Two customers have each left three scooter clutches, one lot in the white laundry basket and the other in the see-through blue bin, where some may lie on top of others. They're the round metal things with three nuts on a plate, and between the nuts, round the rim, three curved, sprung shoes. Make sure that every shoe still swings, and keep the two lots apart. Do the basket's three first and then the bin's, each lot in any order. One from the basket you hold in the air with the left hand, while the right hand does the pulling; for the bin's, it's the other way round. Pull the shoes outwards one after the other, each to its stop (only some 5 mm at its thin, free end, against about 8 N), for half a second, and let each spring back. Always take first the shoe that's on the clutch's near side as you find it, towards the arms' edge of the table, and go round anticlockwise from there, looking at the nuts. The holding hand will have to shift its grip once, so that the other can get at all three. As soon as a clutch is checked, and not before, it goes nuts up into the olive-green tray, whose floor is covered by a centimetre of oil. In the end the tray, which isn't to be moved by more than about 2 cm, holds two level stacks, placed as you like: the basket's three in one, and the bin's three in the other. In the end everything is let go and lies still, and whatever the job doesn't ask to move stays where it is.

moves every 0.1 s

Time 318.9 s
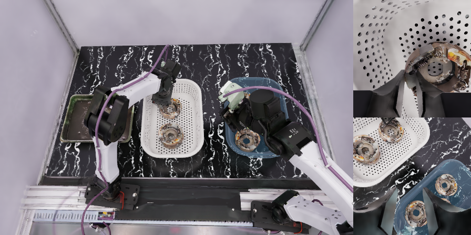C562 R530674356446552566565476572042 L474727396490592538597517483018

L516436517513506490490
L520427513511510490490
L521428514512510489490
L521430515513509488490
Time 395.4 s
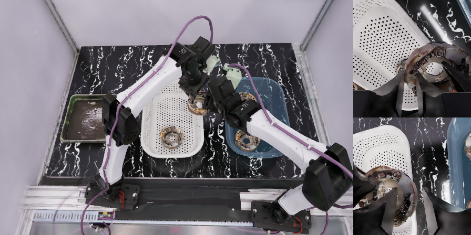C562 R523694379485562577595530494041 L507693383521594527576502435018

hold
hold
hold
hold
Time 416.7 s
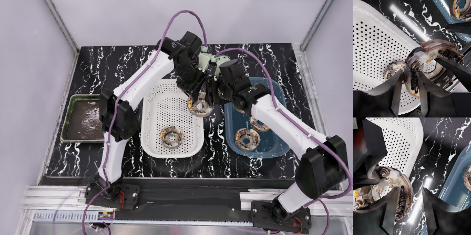C562 R522693383462570561591516538040 L507694382542590505566473430025

R507489490501517502500 L501499501499495500490
R511480486503509501500 L501499503499494500490
R515473482505504500500 L500499503500493500490
R513474476509496497500 L489499504500488500490
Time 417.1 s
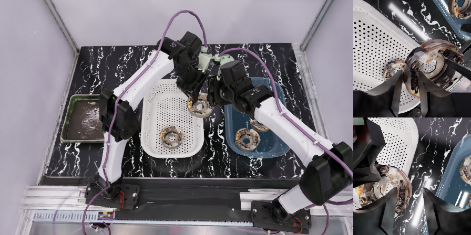C562 R525687380465568565593515533041 L507694382543590504566472430025

R510478472512490494500 L479500504500484500490
R507488469513487492500 L465500504500481500490
R503495469512485492500 L456500508501479500490
R500497474510486494500 L457501512502480500490
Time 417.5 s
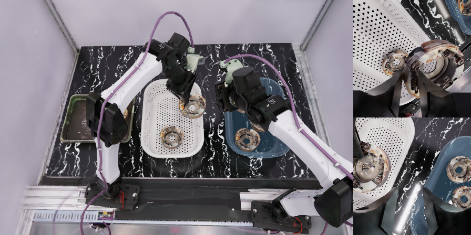C562 R531682372464564568590503544041 L497692380542590507573470439025

R495494477510486496500 L458504513503481501490
R491493478510487497500 L459508512502483501490
R491494477510487497500 L457511511501484502490
R490496481508490499500 L465512511501487502490
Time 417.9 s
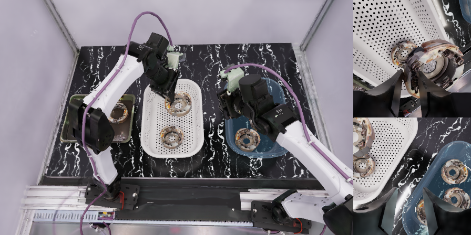C562 R532679366460561569584494555041 L484691381542590513581470449025

R491495483508490499500 L464511511502487502490
R491496483508490499500 L463511510502488502490
R491497480508488498500 L456512509501488502490
R490497482507490499500 L464511509501490502490
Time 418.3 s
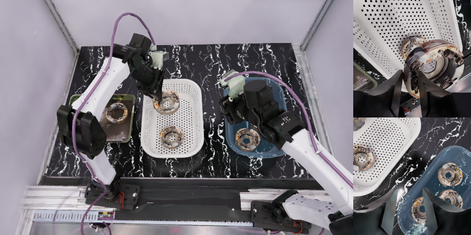C562 R533677362456558569578486561041 L472690382540590518586471458025

R490497484507490499500 L462511508501490502490
R490499485507490499500 L462513505500491502490
R491502484507488498500 L457514504499490502490
R491502487506490499500 L464513504499492501490
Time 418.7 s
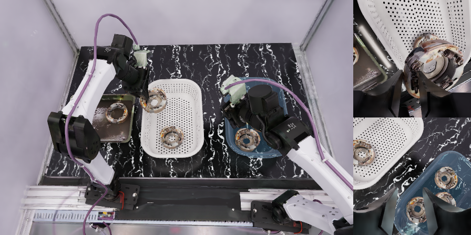C562 R533676359452555568571479567041 L460690383537590524589472465025

R490500490505492500500 L464516504498491501490
R489502493504493501500 L464520501497492501490
R489504493503494501500 L460523500496491500490
R490504493502495502500 L467521501497493500490
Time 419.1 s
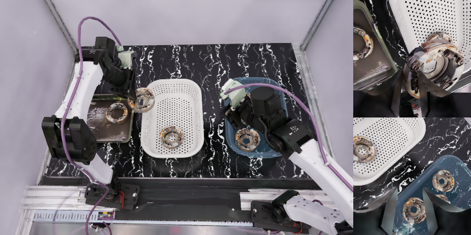C562 R533675358450554567566475570041 L448691384535590527592472473025

R490503494502497503500 L467525502498493500490
R490502495501498504500 L469529501498493500490
R490504496501499504500 L465534501498492499490
R490503496501499504500 L471530502498493499490
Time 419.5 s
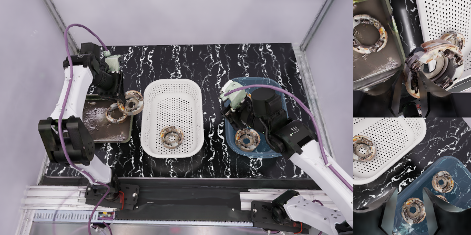C562 R533675357449554567565474571041 L437696383533590528594472480025

R490503496501499504500 L469532505499493500490
R492502497500499503500 L470534505499493499490
R494499499500500503500 L467539503498492499490
R497498500 L472536501497492499490
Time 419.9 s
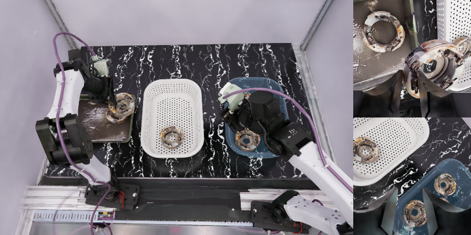C562 R531676356447552567564474572041 L427702383530590532595473487025

L476536502497492499490
L481536503497493499490
R501502499 L483538502496493498490
R501502500 L484538500495492498490
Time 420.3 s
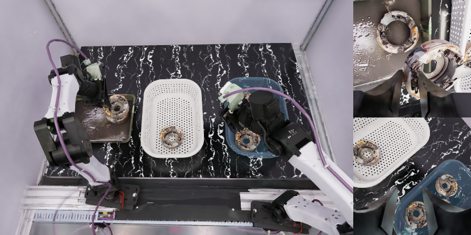C562 R530675356446552567565476572041 L421706384527589536596474492025

L486536500495493498490
L490535500494494498490
L493534500494495497490
L493533499494494497490
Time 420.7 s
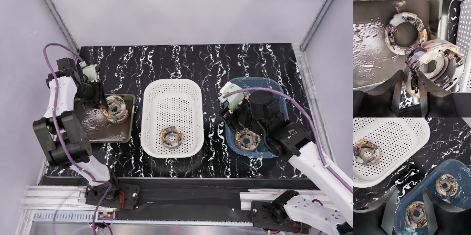C562 R530676356446552567565476572041 L418708385526589538596474495025

L493533498493493497490
L492532497493493497490
L492531498493492497490
L494530497493493497490
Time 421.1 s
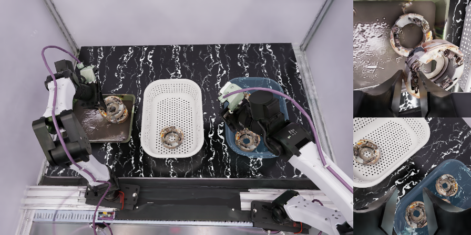C562 R530676356446552567565476572041 L415710385524589539597474498025

L497529497493494497490
L500527496493495497490
L500527496492495497490
L500527496492495497490
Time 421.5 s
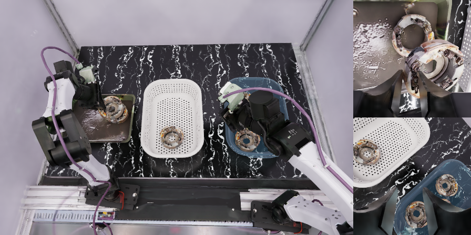C562 R530676356446552567565476572041 L415711385524589539597474498025

L501526496492495497490
L500524495493495497490
L500515496495496498490
L499505498498497499490
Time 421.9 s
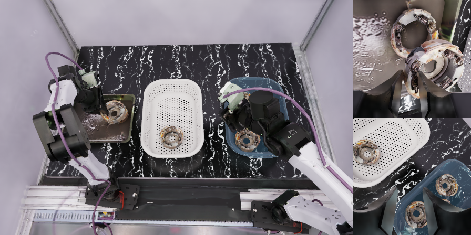C562 R530676356446552567565476572041 L415717384526590534596471503025

L498499501
L498498501
L499498500
L499499499
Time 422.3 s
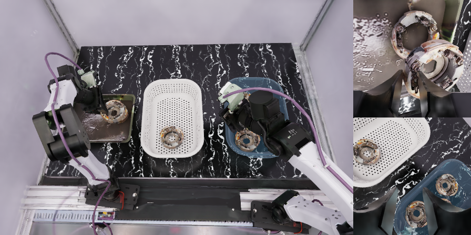C562 R530676356446552566565476572041 L415717384526590535596471505025

hold
L499501505
L498503511
L497508519
L496510525
L495507528503501502490
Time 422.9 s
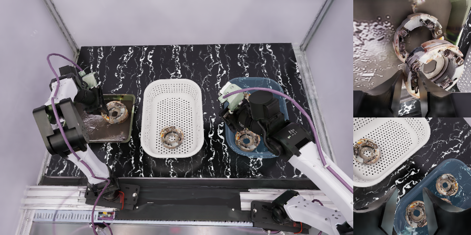C562 R530676356446552566565476572041 L414722387527591531595470507025

L496501524505501502490
L497500519505501502490
L499501515504501502490
L500504513503501502490
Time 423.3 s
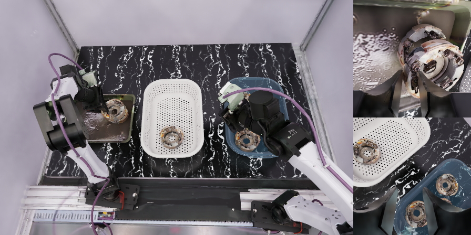C562 R530676356446552566565476572041 L413724390526591533595470506025

L500506511502501502490
L501505510
L501505508
L502507506
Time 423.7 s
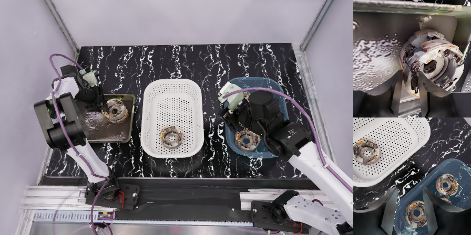C562 R530676356446552566565476572041 L412726392526590534595470506025

L502507505
L502506503
L503505501
L503505500
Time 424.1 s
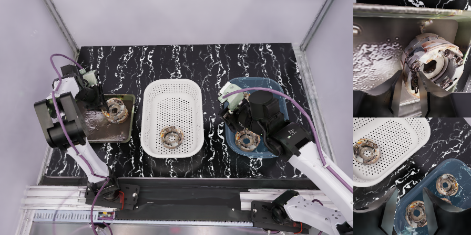C562 R530676356446552566565476572041 L412726393525590536595471506025

L504505499
L503504499
L503504499
L502504498
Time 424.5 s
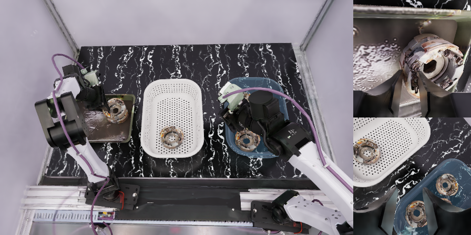C562 R530676356446552566565476572041 L413727393525590535596471505025

L500503499
hold
hold
hold
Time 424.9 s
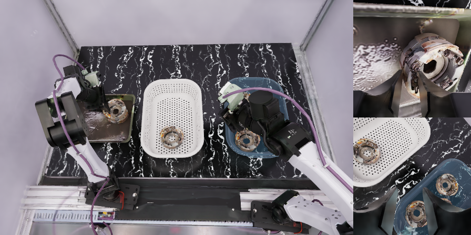C562 R530676356446552566565476572041 L413728393525590535596472505025

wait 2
L500503501
L500506501
L499510499
L498512495498500501490
L498510495
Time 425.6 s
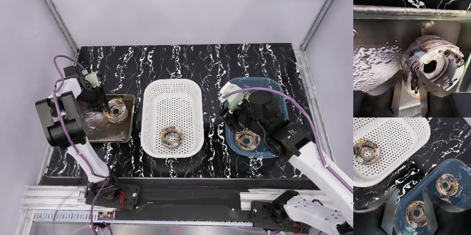C562 R530676356446552566565476572041 L413729393525590535596472505025

L499509495
L499509495497500501516
L499509495497500501516
L499509495497500500516
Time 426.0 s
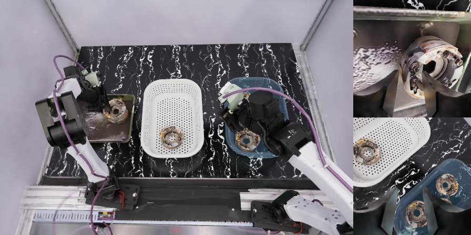C562 R530676356446552566565476572041 L413729393525590536596471505039

L498509494497501501500
L498510493497501501500
L497509493497501502500
L497509493497501501500
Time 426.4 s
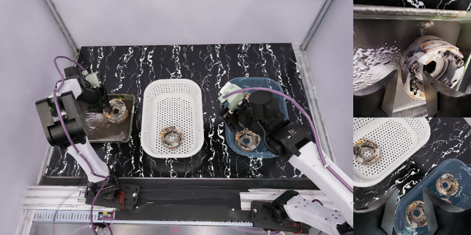C562 R530676356446552566565476572041 L413730393526590535595471506040

L497498496
L497487498
L500462499501501502500
L502439501502502503500
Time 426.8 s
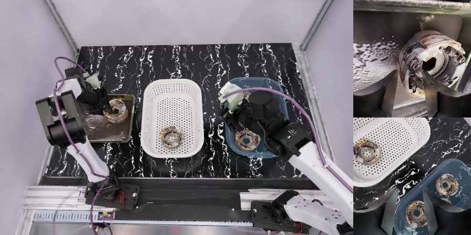C562 R530676356446552566565476572041 L414729391527591531595470507040

L514424499506504506500
L526418494508507508500
L539441482506507508500
L541464478503505507500
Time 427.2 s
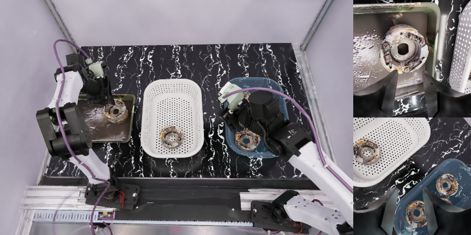C562 R530676356446552566565476572041 L423710390525590536597475495040

L539485477502502507500
L526496479499499505500
L525498482501499505500
L525494487504498506500
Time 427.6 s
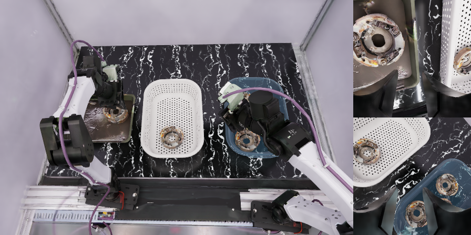C562 R530676356446552566565476572041 L435710384523592533597479491040

L532495484505499507500
L527492489505500506500
L525491492506498505500
L525493492506497505500
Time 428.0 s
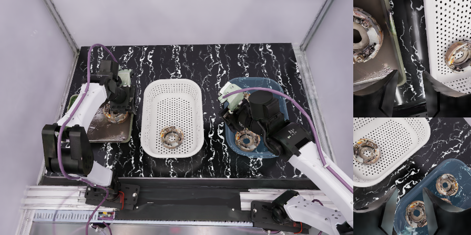C562 R530676356446552566565476572041 L446710379521592533598483486040

L531496487506498506500
L527494490506499505500
L526493492507498504500
L526493493507497504500
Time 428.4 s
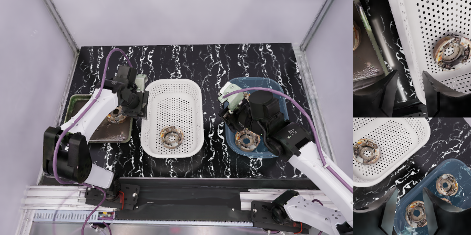C562 R530676356446552566565476572041 L457711373518593533597488481040

L531495490507497505500
L526493492507498504500
L521493495507496504500
L516494497507496504500
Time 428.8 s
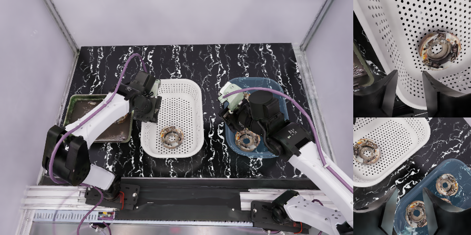C562 R530676356446552566565476572041 L467712369516593534597492476040

L516494497507496504500
L517494497506498503500
L512495500506497503500
L509495503505496502500
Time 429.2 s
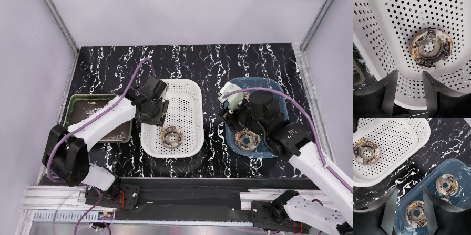C562 R530676356446552566565476572041 L472712365514592535596495474040

L505495505505496502500
L505495506505497502500
L506493506506498502500
L508493505506499503500
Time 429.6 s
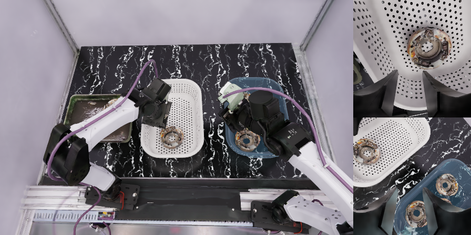C562 R530676356446552566565476572041 L474713364513593536596497473040

L509493505506499503500
L508492507506498502500
L505490509506497501500
L503488511506497500500
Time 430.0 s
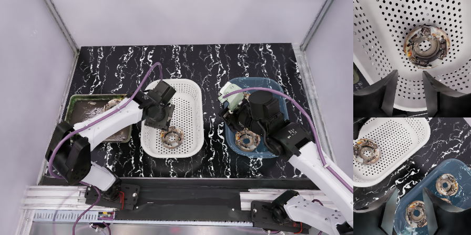C562 R530676356446552566565476572041 L476714363511593535596500472040

L503488511506497500500
L503488511506497500500
L503488511505497500500
L503489510505498499500
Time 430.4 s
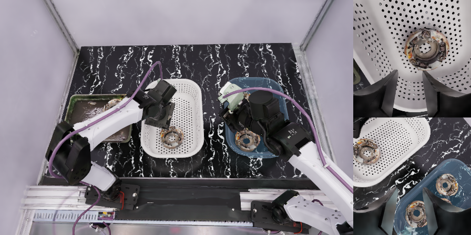C562 R530676356446552566565476572041 L476712364510592538596500473040

L501492506503498499500
L499497502
hold
hold
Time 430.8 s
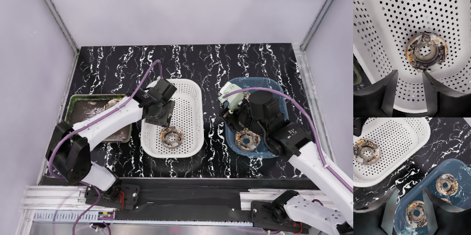C562 R530676356446552566565476572041 L477712365510591540597501474040

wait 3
L500511500502501500500
L500523500503501499500
L499537499503501499500
L496545495
L498541497
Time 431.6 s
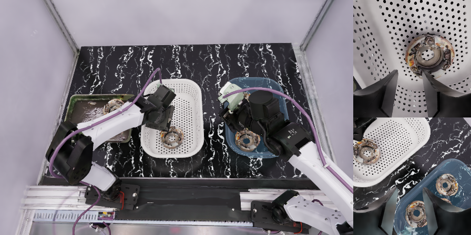C562 R530676356446552566565476572041 L476720365510591541597501475040

L501531500503501499500
L502529501
L500528499
L499527497
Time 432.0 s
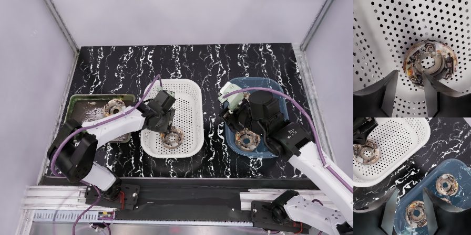C562 R530676356446552566565476572041 L477725366512589544597499475040

L497526496
L497524495
L496523494499501503500
L495522493498501503500
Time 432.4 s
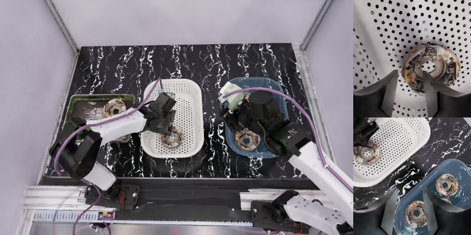C562 R530676356446552566565476572041 L477729366513588545597499475040

L495522493498501503500
L495522493498501503500
L494521492498501503500
L494518492498501503500
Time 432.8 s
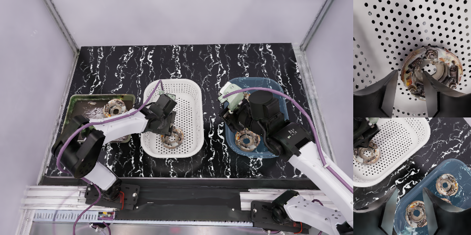C562 R530676356446552566565476572041 L477731367512588545597499475040

L494515492498501503500
L494514492498501503500
L494514491497501503500
L494515491497501503500
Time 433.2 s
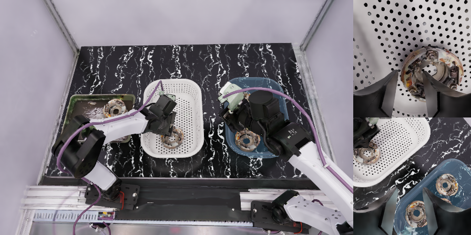C562 R530676356446552566565476572041 L477732366512588545597500474040

L494513492497501503500
L496508495
L499503498
hold
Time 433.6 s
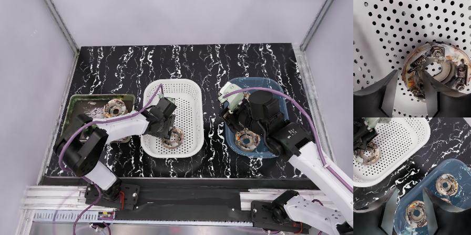C562 R530676356446552566565476572041 L476735365511590543597501474040

hold
hold
hold
L499499500500500500460
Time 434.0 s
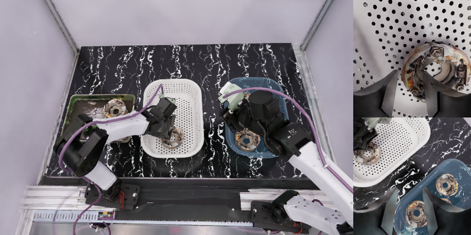C562 R530676356446552566565476572041 L476735365511589543597501474034

L499499501500500500460
L499499501500500500473
L502499500499500499483
L509490506502500495483
L516480513505500491483
L519466515507500490490
L521452517508500488490
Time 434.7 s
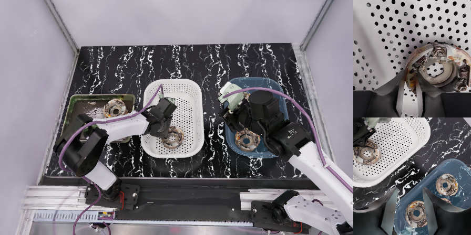C562 R530676356446552566565476572041 L475735365509589544597503474018

L522450517508500488490
L526437518508503488490
L532425521509507487490
L533430522510507487490
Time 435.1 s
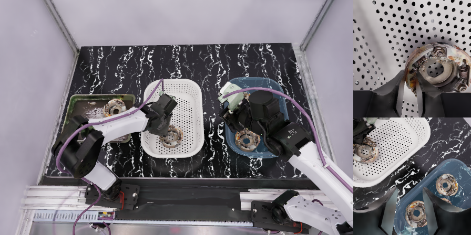C562 R530676356446552566565476572041 L476728365508591542596504473018

L535425520510509486490
L529437515509508487490
L529434512507512489490
L532428514507515490490
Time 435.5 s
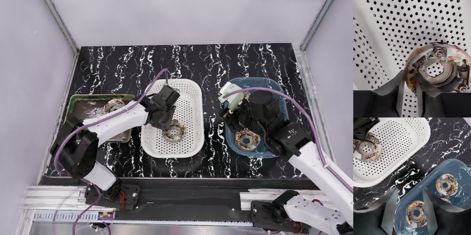C562 R530676356446552566565476572041 L479719366511591541594504466018

L531433514508513489490
L535430516508515488490
L529445512507512489490
L532445512504517492490
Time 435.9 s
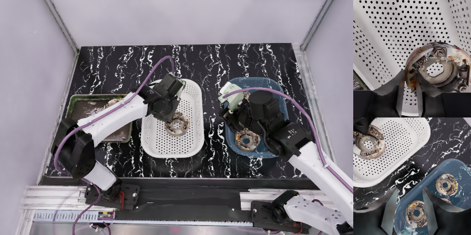C562 R530676356446552566565476572041 L483708368517590541590503457018

L538442515504521492490
L539444516504520492490
L545450518505523491490
L546458517504526491490
